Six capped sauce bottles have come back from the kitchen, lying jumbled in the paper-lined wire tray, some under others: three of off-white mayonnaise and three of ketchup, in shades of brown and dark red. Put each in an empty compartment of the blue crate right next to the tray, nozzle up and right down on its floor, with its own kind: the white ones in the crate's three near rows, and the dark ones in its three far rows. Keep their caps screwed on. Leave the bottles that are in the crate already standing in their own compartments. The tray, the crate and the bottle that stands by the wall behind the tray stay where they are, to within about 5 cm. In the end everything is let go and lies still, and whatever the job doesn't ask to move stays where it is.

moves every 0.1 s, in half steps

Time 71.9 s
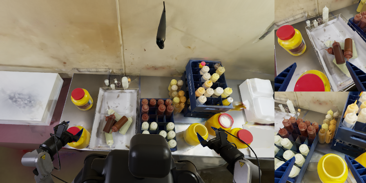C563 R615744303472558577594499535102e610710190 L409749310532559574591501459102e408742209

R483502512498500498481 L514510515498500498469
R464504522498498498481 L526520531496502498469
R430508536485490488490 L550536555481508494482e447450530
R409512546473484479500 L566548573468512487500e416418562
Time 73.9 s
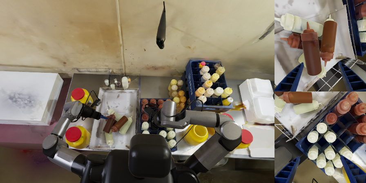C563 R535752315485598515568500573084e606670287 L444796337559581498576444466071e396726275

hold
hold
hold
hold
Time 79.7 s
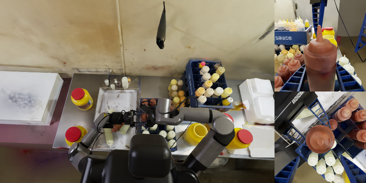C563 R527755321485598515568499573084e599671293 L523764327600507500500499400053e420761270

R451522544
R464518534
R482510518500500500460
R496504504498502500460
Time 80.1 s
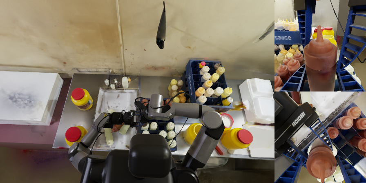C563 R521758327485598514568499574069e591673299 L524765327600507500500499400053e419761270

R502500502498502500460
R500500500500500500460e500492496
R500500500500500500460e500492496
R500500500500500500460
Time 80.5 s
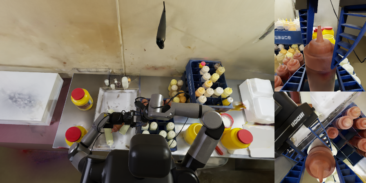C563 R521758327485598514568499573055e591672299 L524765326600507500500499400053e419761270

hold
hold
L500500500502500500534
L498500500502500500534
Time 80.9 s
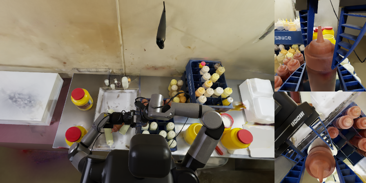C563 R521758327486598514568500573055e592672298 L523765327600507500500500400068e419760270

R523500508 L476496501500500500527
R544496515 L454494499500500502508
R582496527 L422504503517502530500
R608498532 L404512505535508559500
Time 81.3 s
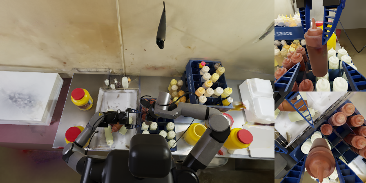C563 R533757330485598514566499575055e599673294 L512765327598521500498507400086e412754271

R625498538 L407520512554520568500
R627496540 L419532513564530569500
R629494542500506502490 L431542516565542563500
R629496540500506502490 L437546517565552557500e499454542
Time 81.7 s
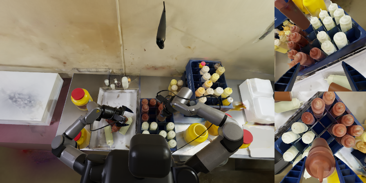C563 R559757338485598514566500575055e613677285 L495772330576565499461543418086e403737279

R625514538 L444546518562560547500e506466538
R621530537 L445544516557566542500
R577572522e515518492 L447544516552572536500
R533604510e503524510 L449542516550578533500
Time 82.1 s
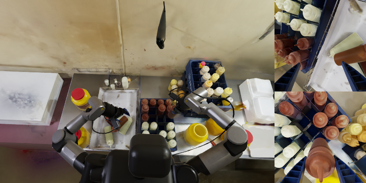C563 R577764345484598515568499573055e618680280 L485780333555583499421551466086e404732285

R510592497 L453540515545580527500e502470520
R503564494 L459540511543584521500e500468516
R500530498 L457542509538582520500
R500510498 L458546507532580517500
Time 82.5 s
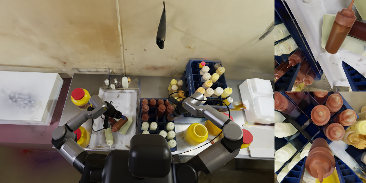C563 R578778344485598514568500573055e618684282 L475789336538593499417534544086e405727288

L464544504519554510500
L470542499511530507500e491488495
L481528496504514504500e492486497
L488510497
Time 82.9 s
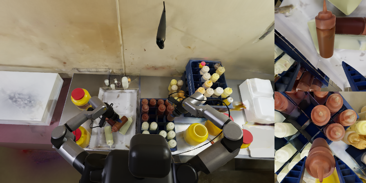C563 R578778344485598514568500573055e618684282 L471795336534594499427527563086e404726288

L496502500
L496502498
L496502498
L498504498
L498504498
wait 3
R500516500 L504524500499500508500
R502530502 L508548499498500514500
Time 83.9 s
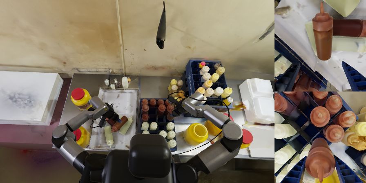C563 R578779345484598515568500573055e618685283 L470799337530595498426524563086e406727290

R504542496 L515572494495502527500
R504544496 L516588496494502537500
R501550494 L520574496497504525500e557512544
R503556492 L514556496500504514500e535500526
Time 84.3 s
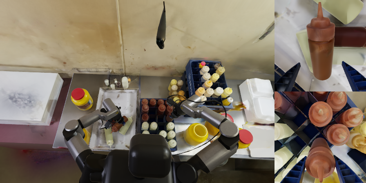C563 R578787345484598515568500573055e617687285 L473814336513599495423513563086e416732297

R503566492 L502546500499502508500
R503570494 L508544497
R504570496 L504540498
R504570496 L506540495
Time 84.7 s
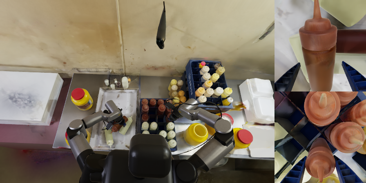C563 R578802345484598515568500573055e616694288 L474824336509599495423510563086e420735298

R504556496 L504522498500500500460e505498506
R504544496 L502508498500500500460e501488506
R504524500500500500518 L498498502502500500460
R504508498500500500518 L500498502502500500460
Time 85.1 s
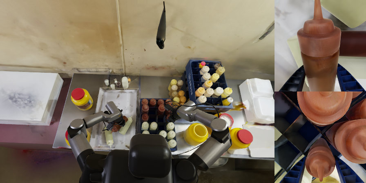C563 R578809344484598515568500573063e614698290 L474826335509599495423510563055e420734299

R504502500500500500514 L500498502500500500460
R504502498 L500498502500500500460
R504502498
R502502498
R502502498
hold
R502478498 L502474502
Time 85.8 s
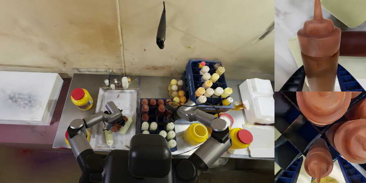C563 R578809345484598515568500574071e615698290 L474826335509599495423510563054e420734299

R502456498 L502450500
R498416504 L514418502496472482490
R496388504 L522402502492442467490
R486372504 L532410500483426460490
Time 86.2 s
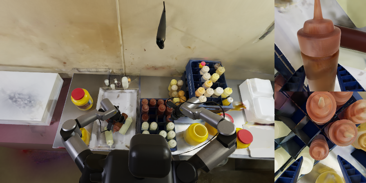C563 R579792343485598514568501573071e617689285 L477809335526597495411526538054e412728295

R479372496 L547426493475420455490
R451388475504500502513 L559436489466420451490
R425404460504500504513 L561440489460424452490
R407424444504494504507 L565446489453428453490
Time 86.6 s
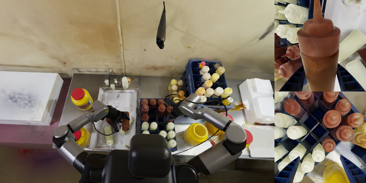C563 R568770337483597515570501572083e618680280 L490795333560580496422557473054e405730287

R403438440504496502500 L569448488446432452490
R400446433 L571452488438438451490e500550466
R396448435504494502500 L575454486434444449490e508562465
R400452437504494502500 L575452490428450448490
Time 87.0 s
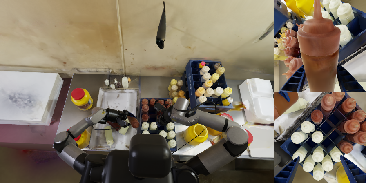C563 R547759324482597517570501571083e614674281 L505785330585552497467550420054e405739281

R407454438502494500500 L573452488426458448490
R431464455 L575452490426466452490
R453476471 L575452488424474452490
R478488484 L563460491452484467490
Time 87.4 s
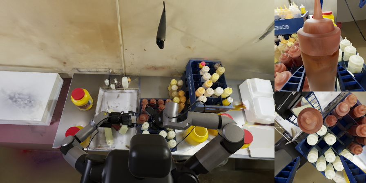C563 R535753316481597517569501573083e608669285 L520776328598520500499506400054e411749277

R493496495 L551470490478494484490
L529480493491500493490
L512490497e510510497
L502496500e505508493
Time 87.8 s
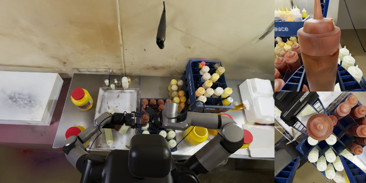C563 R534753315481597517568501573083e607668285 L525774326599516500500500400054e413752277

L502494502
L502494502
L502494500
L502494500
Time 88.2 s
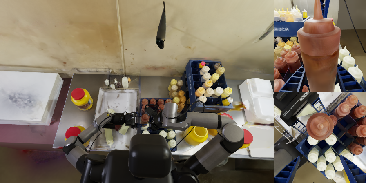C563 R534753315481597517568500573083e607668285 L525773326599516500500500400054e413752277

L500496500
hold
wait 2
R487504511
R475510525500500502500
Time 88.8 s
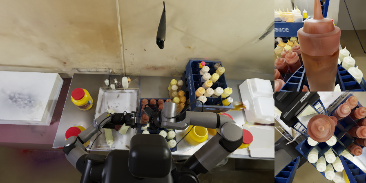C563 R532753317481597517568500574083e605669287 L525773327599515500500499400054e413752277

R456516543
R448524554500502504500
R453522546
R467518532
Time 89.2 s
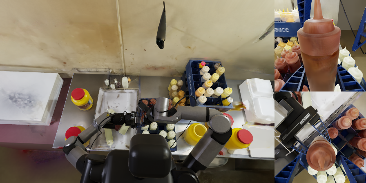C563 R523757326479596518568501574083e597670294 L525773327599515500500499400054e413752277

R484508518498502500460
R497504506498502500460
R502502502500502500460
R502504500500500500460
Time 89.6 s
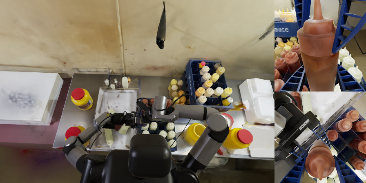C563 R522757327479596518568501573055e595671296 L525773326599515500500499400054e413752277

R502504500498500500460
R502502500498500500460
hold
hold
hold
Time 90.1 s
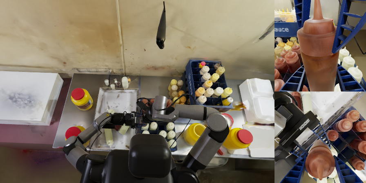C563 R522757327479596518568501574055e595671296 L525773326599515500500499400054e413752277

L500500502500498500533
L500498502500498500533
R519500508 L478498498500500502526
R536494520 L456502499500500502507
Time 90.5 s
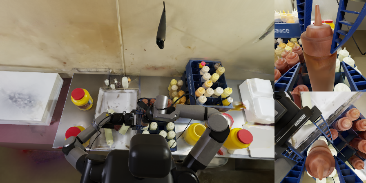C563 R523758327480596517567502574055e596671295 L524771326599515500500500400085e413752276

R572492536 L417504499514502515500
R596490548 L391510496525504527500
R613490554502506500490 L378528491543514545500
R615492554 L379546483557522558500
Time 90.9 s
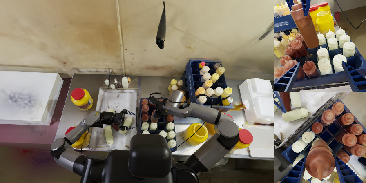C563 R544757336480597517567501574055e608675288 L501775325592538499489524403085e400739272

R610512552 L381552483559530562500e453424479
R606532551 L383560477553536562500e463436478
R564570531 L383560479549540561500
R526598515 L383560477545546563500
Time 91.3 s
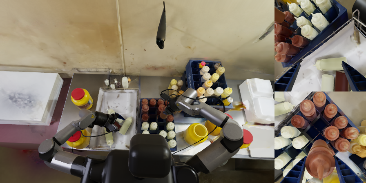C563 R561767345480596518569500573055e615680284 L476786321566575500448545428085e392724269

R502586498 L383560477537552562500
R499560494 L383558477531556561500
R496524502 L393562482522552554500
R498504502 L405566482515546549500e502510502
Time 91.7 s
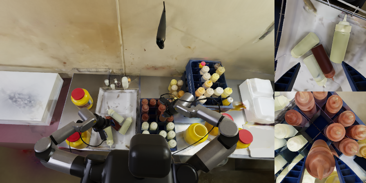C563 R562778344480597517569501573055e614684287 L453799317528596500410526465085e391717269

R496496504 L436558489507526527500e502518496
R496496504 L465546492501510510500
R498496504 L479528496
R498496504 L493512495
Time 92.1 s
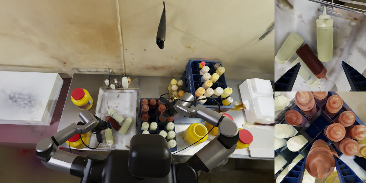C563 R562778344480597517569501573055e614684287 L446806317520598500405519474085e391720268

R498496504 L498504498
R498496504 L496504498
L496504498
L498504498
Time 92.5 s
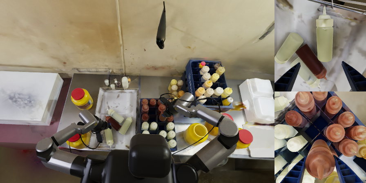C563 R562778344480596517568501573055e614684287 L446806316519598500405519474085e391720268

hold
hold
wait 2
R500516500502500500490 L502524500
R498532500 L504550500500500504500
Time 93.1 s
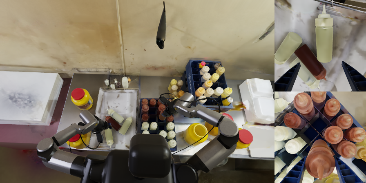C563 R561779346480596520569500573055e614684287 L446810317519598500405518474085e392723269

R501546492 L506578495499500510500
R503548490 L509594495500502514500
R503554490 L511580495499502508500
R503560490 L510560497498500504500
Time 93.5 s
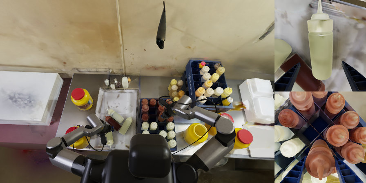C563 R561788345480596519568500573055e614688289 L447826316511599500404511474085e397734271

R503568490 L504548502
R503574492 L508544499
R503574492 L504540500
R505574493 L504540498
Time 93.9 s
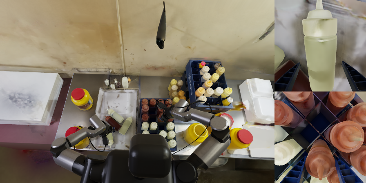C563 R561802345480596519568500573055e612694293 L448836316511599500404510474085e400740271

R504560496 L504524498500502500460
R503546494 L502506498500502500460
R503526494500500500518 L500500502500500500460
R503512494500500500518 L500500502500500500460
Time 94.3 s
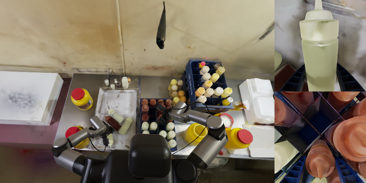C563 R561809345479596520568500573063e610698294 L449838316511599500404510475054e401741271

R503504494500500500514 L500498500500500500460
R503506492 L500498500500500500460
R505506491
R505506491
